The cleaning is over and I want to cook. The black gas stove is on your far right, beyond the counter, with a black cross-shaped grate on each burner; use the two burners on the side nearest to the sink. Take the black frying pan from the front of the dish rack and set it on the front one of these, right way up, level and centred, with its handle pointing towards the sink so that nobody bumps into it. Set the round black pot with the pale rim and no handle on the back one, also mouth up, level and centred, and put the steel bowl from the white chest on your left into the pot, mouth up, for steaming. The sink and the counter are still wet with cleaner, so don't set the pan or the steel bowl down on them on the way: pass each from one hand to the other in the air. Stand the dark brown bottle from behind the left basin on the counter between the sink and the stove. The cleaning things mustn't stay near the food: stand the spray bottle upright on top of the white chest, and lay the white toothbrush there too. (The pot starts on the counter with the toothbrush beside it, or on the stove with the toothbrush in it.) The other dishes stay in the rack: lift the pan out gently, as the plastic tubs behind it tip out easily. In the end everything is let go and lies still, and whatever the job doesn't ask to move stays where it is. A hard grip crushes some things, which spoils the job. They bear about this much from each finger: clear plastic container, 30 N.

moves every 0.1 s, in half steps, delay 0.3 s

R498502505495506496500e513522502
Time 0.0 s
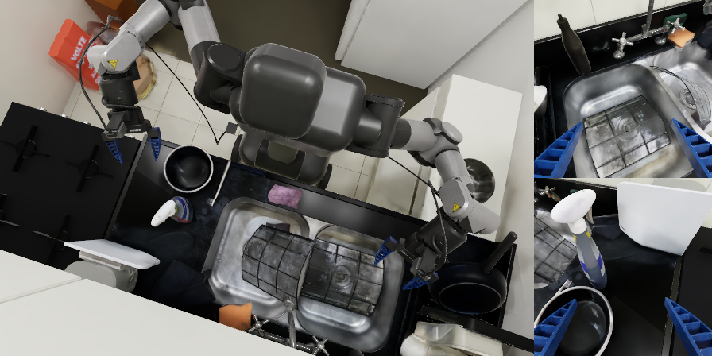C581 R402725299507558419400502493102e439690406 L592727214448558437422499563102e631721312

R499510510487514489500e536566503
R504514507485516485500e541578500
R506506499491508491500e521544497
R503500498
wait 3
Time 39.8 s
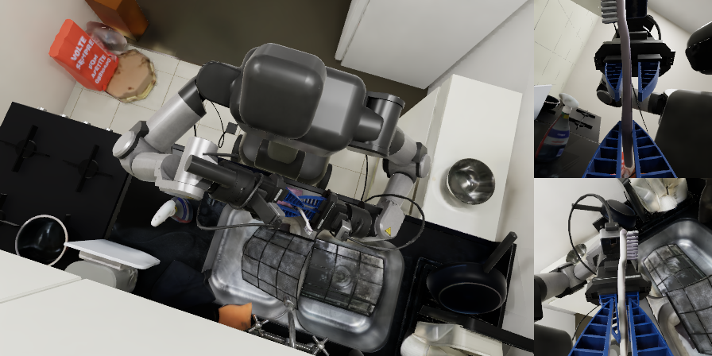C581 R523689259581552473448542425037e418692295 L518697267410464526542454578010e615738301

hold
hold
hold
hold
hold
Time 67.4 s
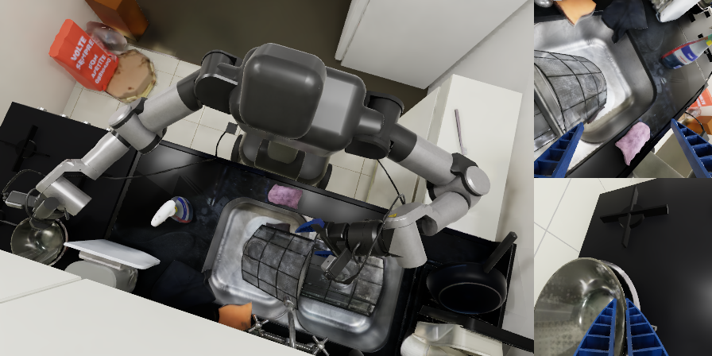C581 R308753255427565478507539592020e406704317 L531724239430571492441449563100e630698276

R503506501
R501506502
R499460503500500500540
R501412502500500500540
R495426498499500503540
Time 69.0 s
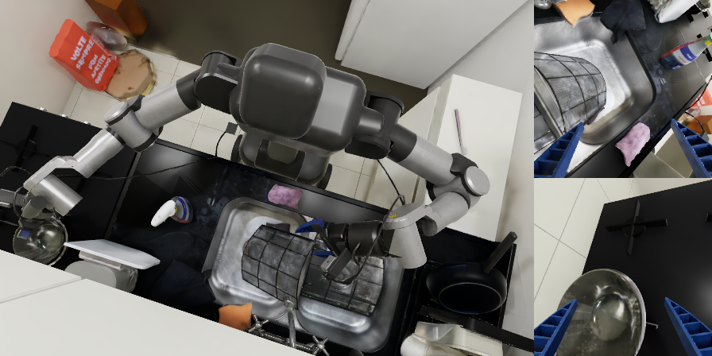C581 R308742255427565479507538592101e405700318 L529724238428569492444449565100e629701275

L407512474485516531500e453564474
L391516481481520531500e439568470
L374520492476522532500e427568468
L362522508474522531500e419564470
L354524527472522527500e410558470
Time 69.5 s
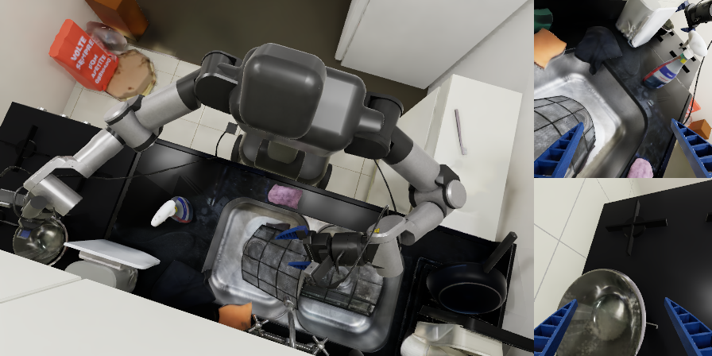C581 R308742255427565479507538592101e405700318 L511725231413549494465447577100e621712271

L349526546467524523500e405550473
L351524565466524521500e402540477
L361520580465524520500e405532482
L375518588465524515500e411524488
L394516589468520513500e420516492
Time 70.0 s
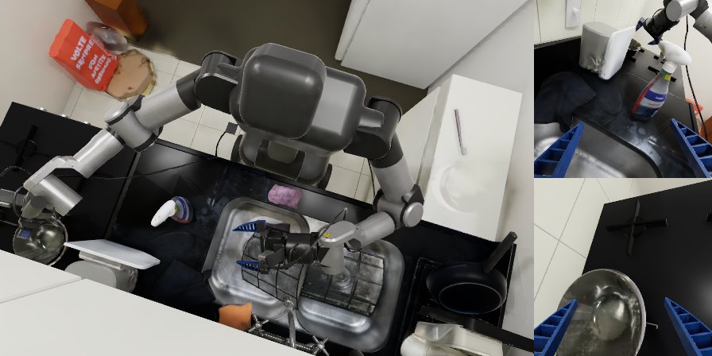C581 R308742255427565479507538592101e405700318 L470731238403523504497470595100e597728264

L415512582472516511500e435510495
L440510565479514507500e452506497
L466506537487508505500e471502498
L489502513e488500500
hold
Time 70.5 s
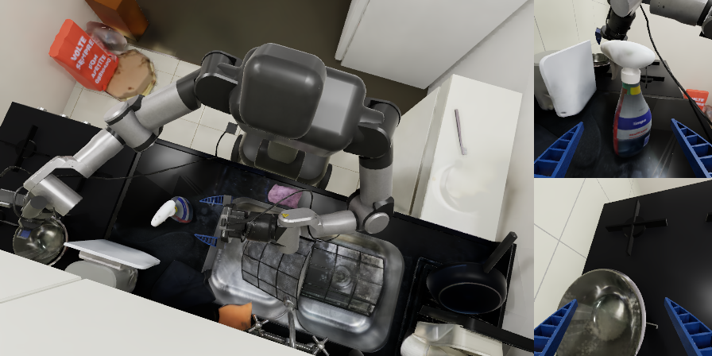C581 R308742255427565479507538592101e405700318 L446735257402514515514496599100e579733261

hold
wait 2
L487502498e487500498
L455506493e455500498
L421508494e420498501
L405510503e404496505
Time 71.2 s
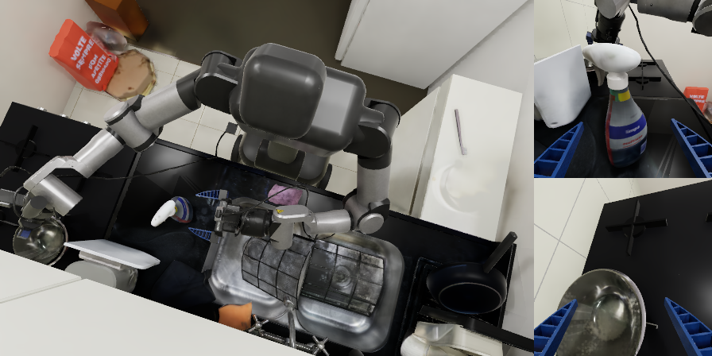C581 R308742255427565479507538592101e405700318 L443735260402513516516501599100e574733261

L411512513e414492509
L439510514e440492508
L474504507e474496503
L496500500
hold
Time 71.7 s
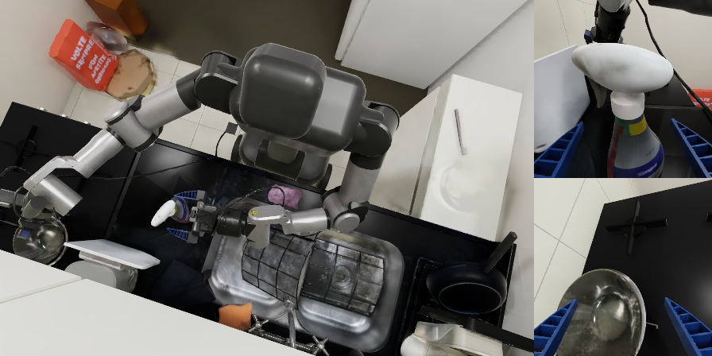C581 R308742255427565479507538592101e405700318 L424738261402513516516501599100e558732262

hold
hold
L499500498500500500460
L499500498500500500460
L500500500500500500460
L500500500500500500460
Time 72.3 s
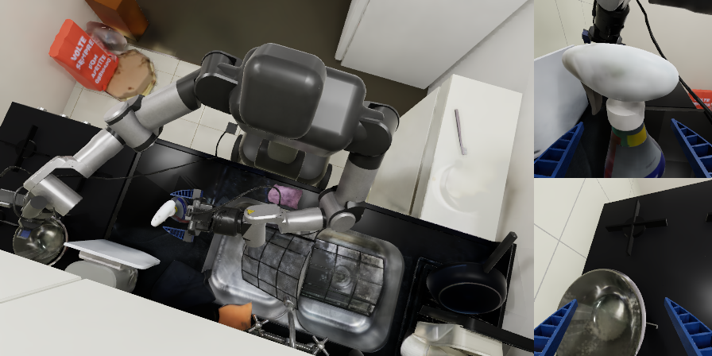C581 R308742255427565479507538592101e405700318 L422738261402513516516500599094e555732263

L500500500500500500460
L500500500500500500460
L500500500500500500460
L500500500500500500460
L500476500
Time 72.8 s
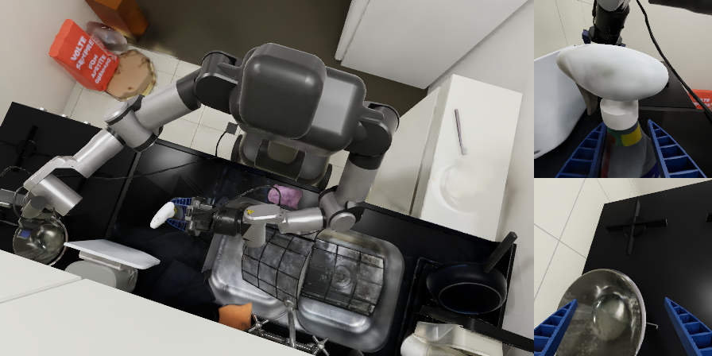C581 R308742255427565479507538592101e405700318 L422738261402513516516500599048e555732262

L500450500
L498432501
L498432501e500460468
L500456500e501470477
L501484502
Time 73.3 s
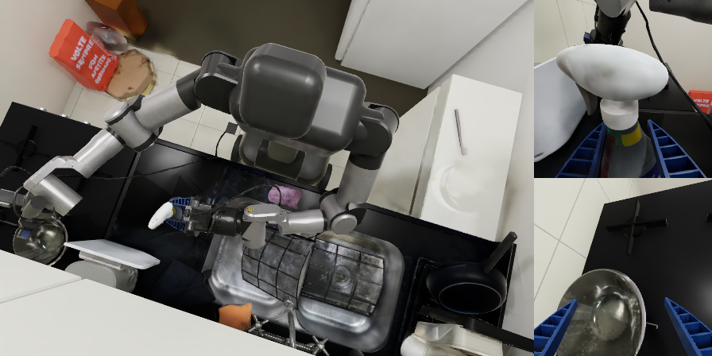C581 R308742255427565479507538592101e405700318 L422733261402514516516499599048e555729260

hold
L500496500
L498494501
L498494501
L500496500
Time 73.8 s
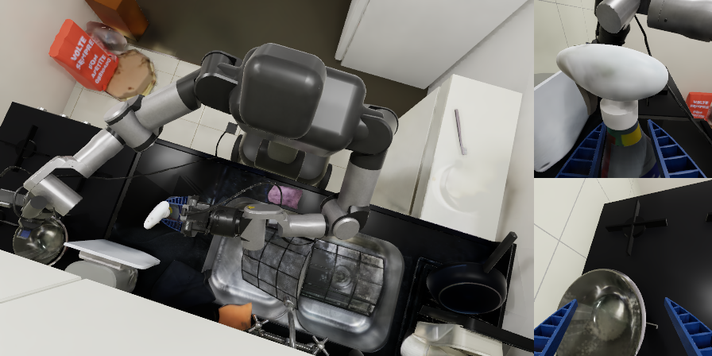C581 R308742255427565479507538592101e405700318 L422726261402514516516500599048e556725257

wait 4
L503496498503500501490e503502501
L513492495508500502490e510512506
L530488488514500504490e522528515
L549484477520498507490e537542525
L567478467523496512490e548552537
L587476458525494516490e559558547
L607474449524494519490e565560560
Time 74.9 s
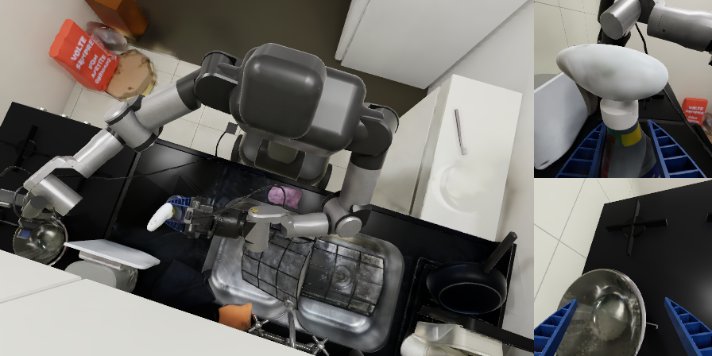C581 R308742255427565479507538592101e405700318 L428723259402509517517493598048e561730260

L628474442519492522490e571558570
L649476442514488524490e576554583
L664482449507484526490e581546595
L675488461501482522490e580536602
L678492478494480517490e575524605
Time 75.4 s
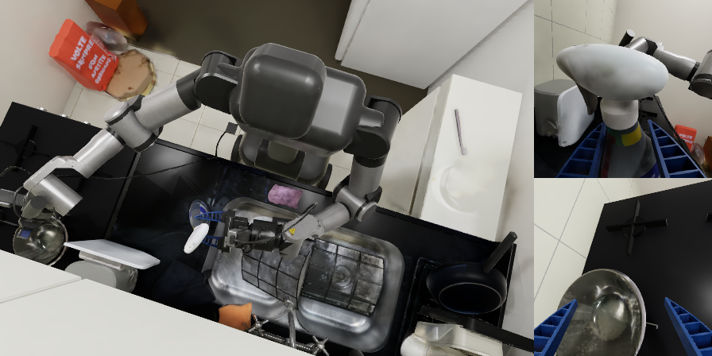C581 R308742255427565479507538592101e405700318 L457715247402487512514480597048e576743276

L673494495487480514490e571512607
L660496511483482510490e564502602
L640498525482482505490e555492595
L615498534482486501490e545488585
L589498537483490498490e536486569
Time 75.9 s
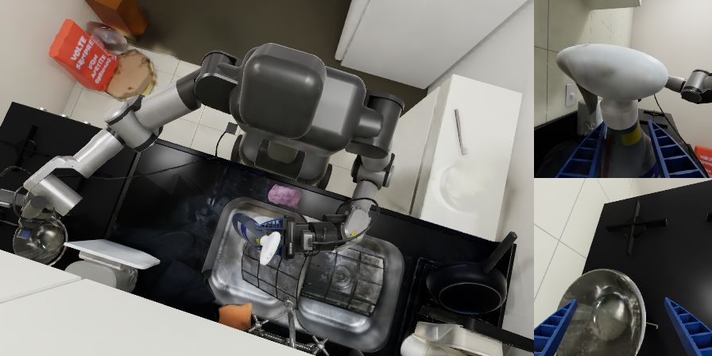C581 R308742255427565479507538592101e405700318 L501711243404471498500491600048e594749300

L563496531487492498490e527486552
L535498522495496498490e515490531
L513500511e506496510
L503502505
L500500504
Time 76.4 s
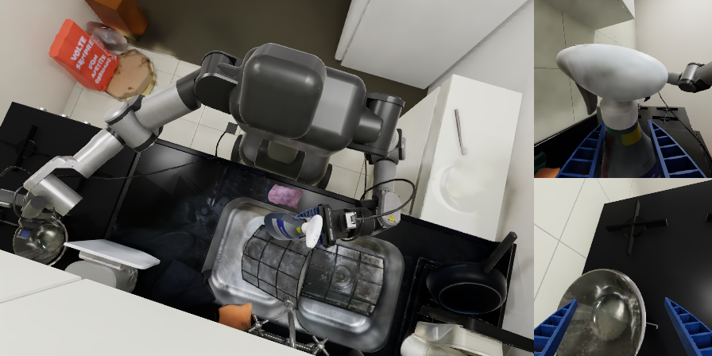C581 R308742255427565479507538592101e405700318 L521710249405470492491504599048e603747316

L500500504
L500500504
L500500504
L499500503
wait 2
L517508490503496501490e502498508
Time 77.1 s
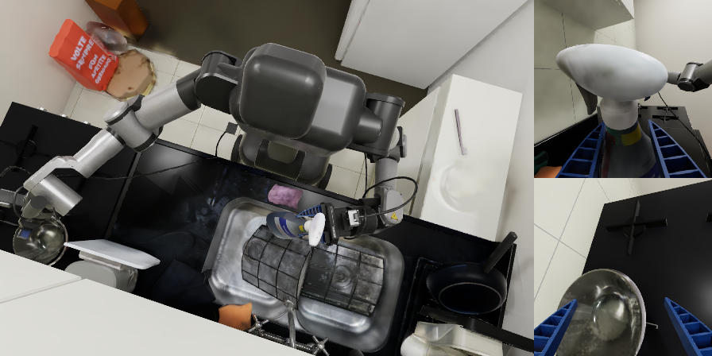C581 R308742255427565479507538592101e405700318 L523710250405471492491504599048e604746318

L571528463512480505490e513488536
L648556433522456506490e522474572
L726574429528436505490e527458602
L790574452527422503490e526440616
L828558497521412497490e522422621
L700530514510446494490e511450572
L692506544506450490490e506446563
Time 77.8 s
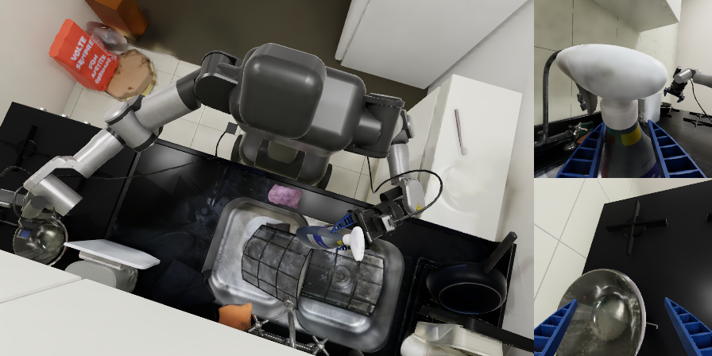C581 R308742255427565479507538592101e405700318 L558720238415469456458489590048e608740332

L735480577503438485490e504430573
L739466591503434480490e500424573
L637466568500462484490e498452542
L552486528501486493490e500480516
L510498506
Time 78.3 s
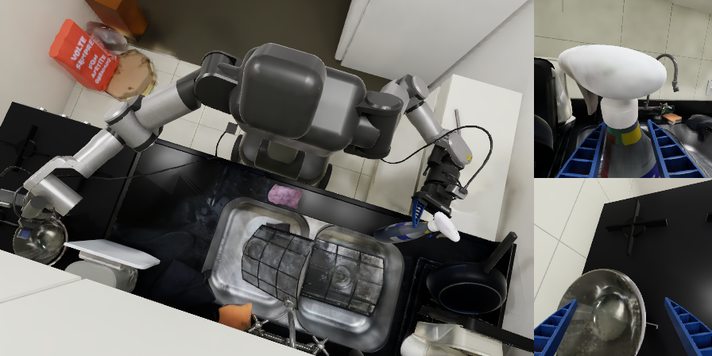C581 R308742255427565479507538592101e405700318 L622723248453478414414489550047e611724353

hold
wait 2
L557520507511482499490e508476509
L687566540535442492490e527424524
L788598598555412480490e536382528
L683564581540444485490e520422516
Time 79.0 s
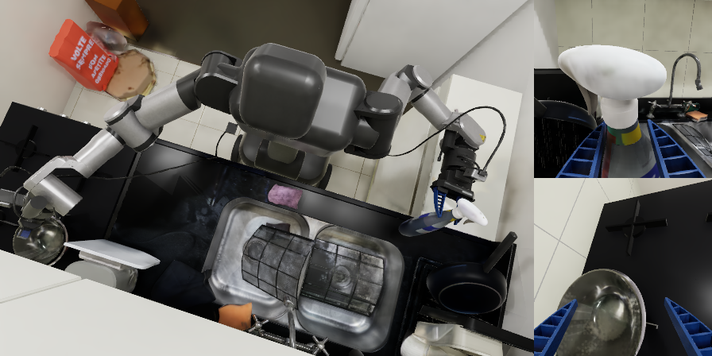C581 R308742255427565479507538592101e405700318 L635720254464481409408493538047e611717358

L606534567528468489490e509450509
L553518532515484494490e508474502
L527506519507492496490
hold
hold
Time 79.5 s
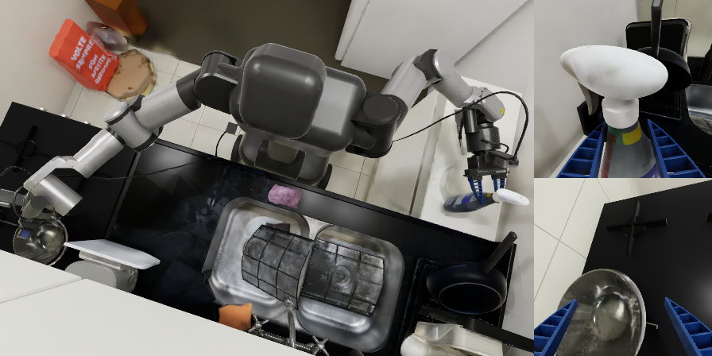C581 R308742255427565479507538592101e405700318 L679734270510512401400500490047e616701362

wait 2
L500504500
L500508500
L500510500
L500512500
L501512502
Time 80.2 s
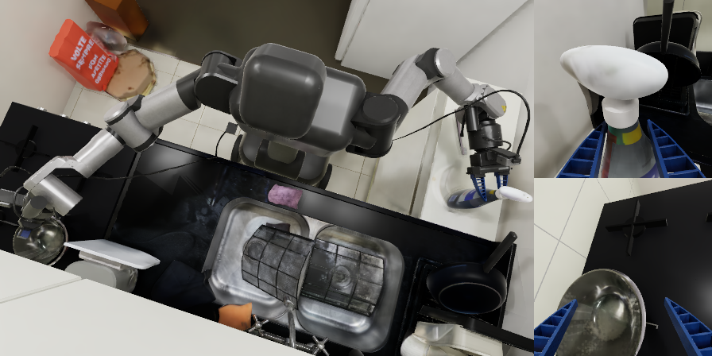C581 R308742255427565479507538592101e405700318 L681735271511513402401501489047e617700362

L500512500
L500500500
hold
hold
hold
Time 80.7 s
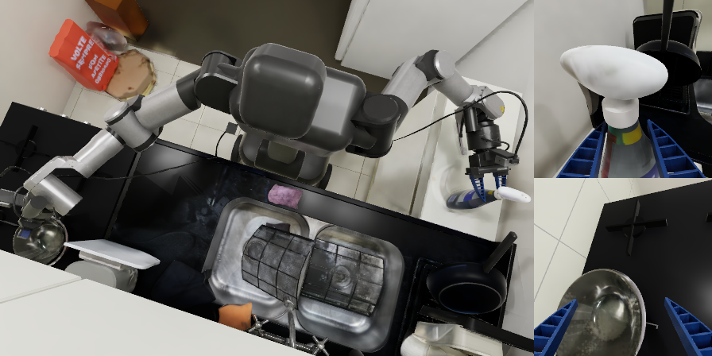C581 R308742255427565479507538592101e405700318 L681736271511513401401501489047e617701361

L502502499500500500540
L502502499500500500540
L500502500500500500540
L500502500500500500530
L500502500500500500515
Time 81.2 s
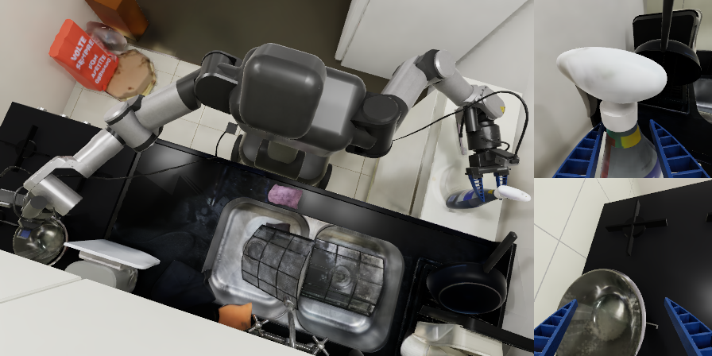C581 R308742255427565479507538592101e405700318 L681736271511513402401501489062e617700361

L500500500500500500506
hold
hold
hold
L496496530
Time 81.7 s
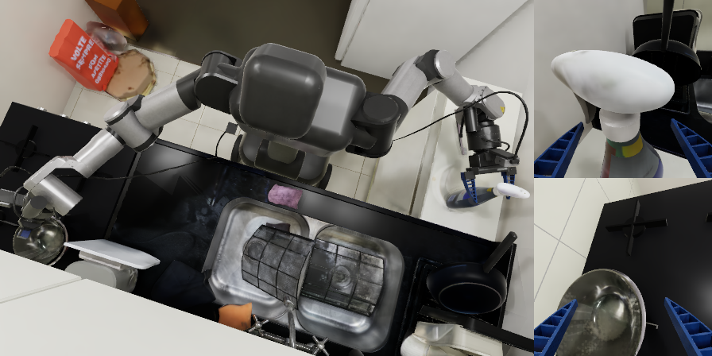C581 R308742255427565479507538592101e405700318 L681736271511513402401501489101e616700362

L494490558
L498488574
L497458559
L498432545
L498404522
L499392507
L501386502
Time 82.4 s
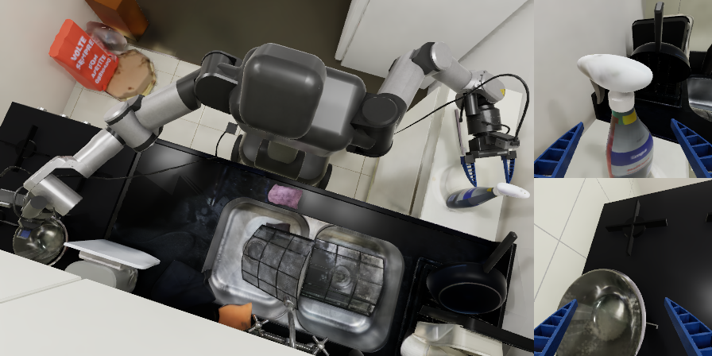C581 R308742255427565479507538592101e405700318 L679731284511513402401501489101e613695366

L503388501
L502434499
L499480498
hold
hold
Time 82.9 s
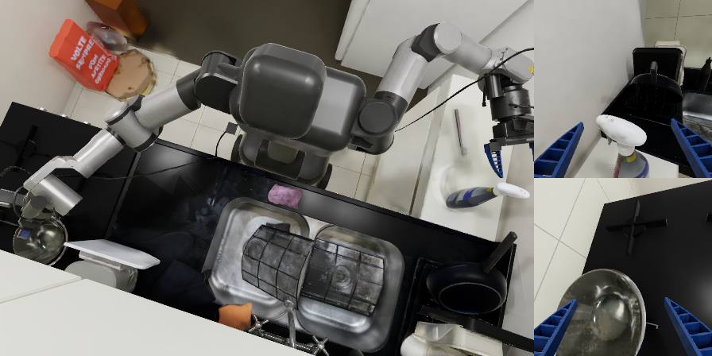C581 R308742255427565479507538592101e405700318 L679705286511513402401501489101e610680369

hold
R504504503498500497500e498504508
R511512512491500489500e495510524
R521518525485498481500e489518545
R529516536482498476500e486522565
R539502545479496475500e487520579
R545480548477492476500e489516591
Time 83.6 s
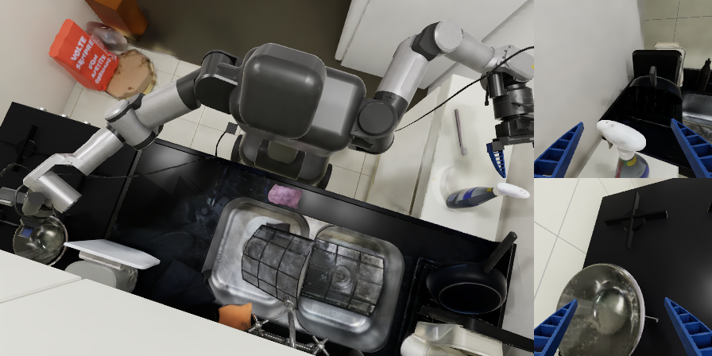C581 R311745256433569474510543590101e404702324 L679703286511513401401501489101e609679369

R550462552480486481500e491508594
R558444550483484486500e496500592
R562438545487482489500e499492583
R558440538492480493500e501488571
R547452531496484497500e503488554
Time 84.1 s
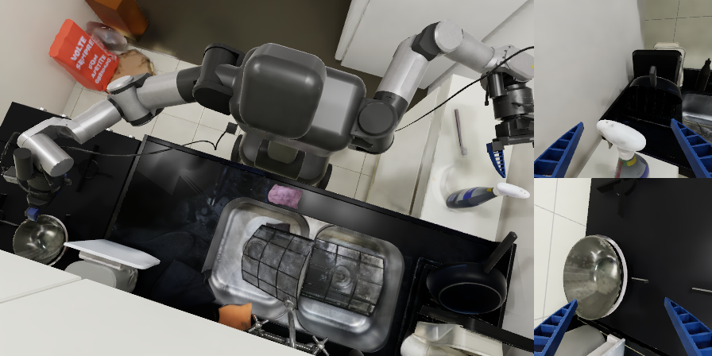C581 R325739267453575454512557581101e402705343 L679703286511513401401501489101e609679369

R531470519498490501500e502492533
R512488509e502498515
R502498503
hold
hold
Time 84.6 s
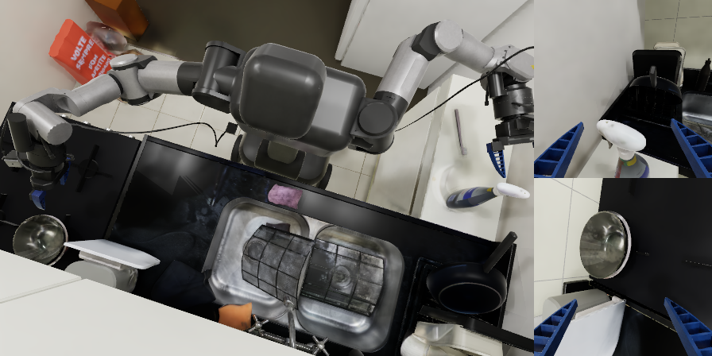C581 R336729272461574446504561579101e402703356 L679703286511513402401501489101e609679369

hold
R510496506501498497500e501498506
R535482517500492496500e503494526
R569462533500484496500e508486551
R600448552503474496500e513476568
R626444565510468497500e518466577
R642452574518464499500e520456576
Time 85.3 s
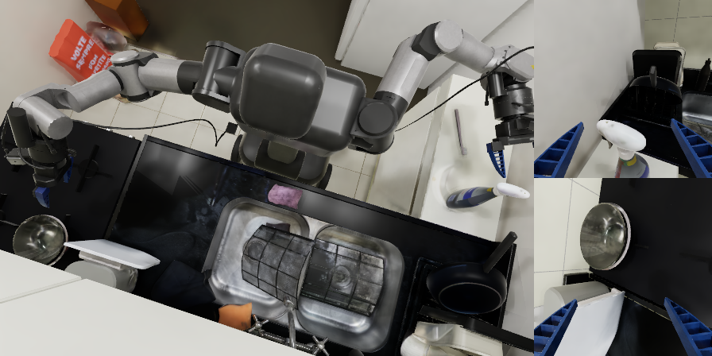C581 R342726274466575443502561579101e402701360 L679703286511513402401501489101e609679369

R646466576524460502500e522452568
R633482577528462505500e522452556
R606492567526470506500e519458542
R563498543516482505500e512474525
R521500518506494503500e506490510
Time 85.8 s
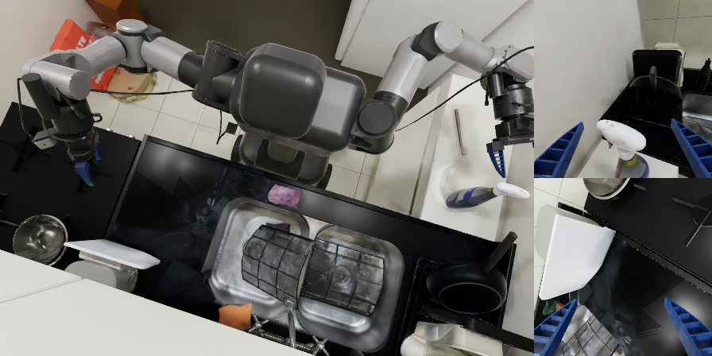C581 R378715291487583446477550583101e407693376 L679703286511513402401501489101e609679369

R503502505
hold
hold
hold
L498498497502502495500e503500498
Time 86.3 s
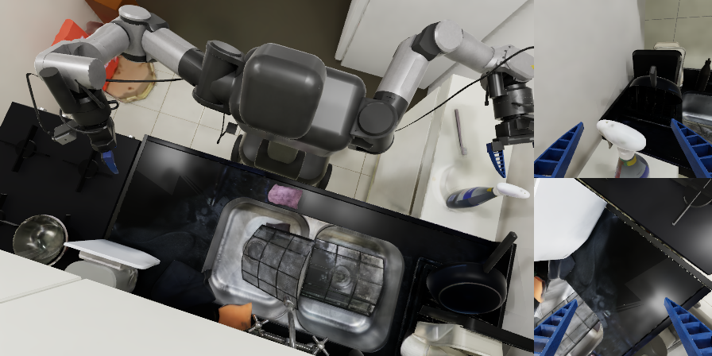C581 R389715298491588453466541585101e409688381 L679703286511513402401501489101e610679369

L496494484506510483500e511494491
L490490466514520464500e524486482
L485486453521530447500e531480473
L483482445523538434500e538476465
L484482438522544426500e541472459
L482484435522548421500e543470453
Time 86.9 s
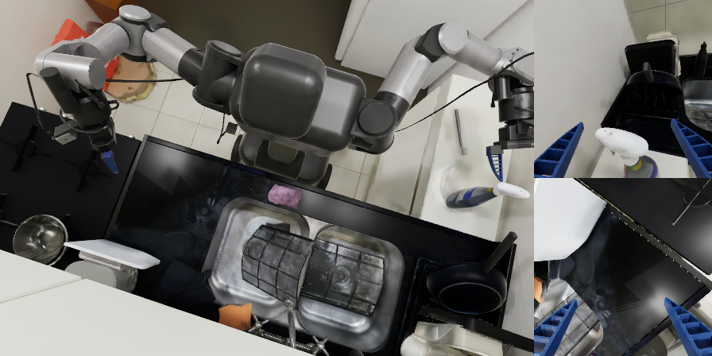C581 R389715298491588453466541585101e409688382 L677703280502522402403526504101e614676365

L483484434521552419500e541470447
L484484435520554420500e539470444
L488486438517552424500e535472444
L489488444514550430500e530476447
L491488452511546439500e525480450
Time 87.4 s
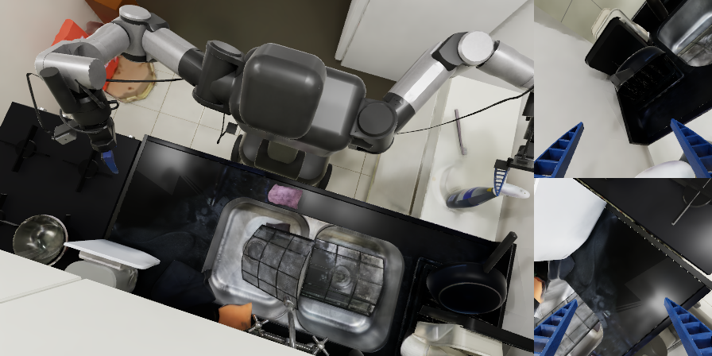C581 R389715298491588453466541585101e409688382 L673700263485547413456575549101e624669353

L495488459509538451500e519484457
L496490468506528465500e514488467
L496492481503518480500e507492480
L499496494501506493500e502496492
hold
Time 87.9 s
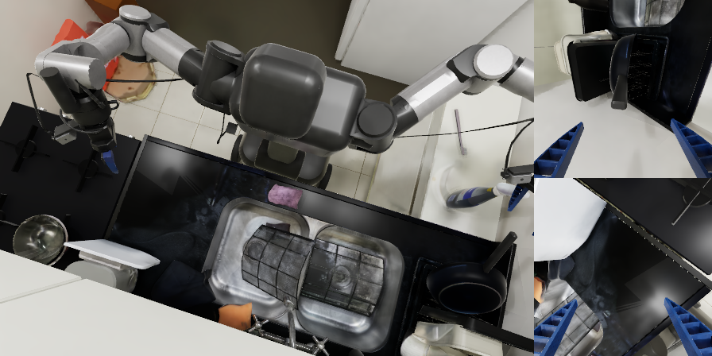C581 R389715298491588453466541585101e409688382 L671698251483564425518577562101e630665342

hold
hold
hold
L500510488e503502494
L496540452502500499500e512508480
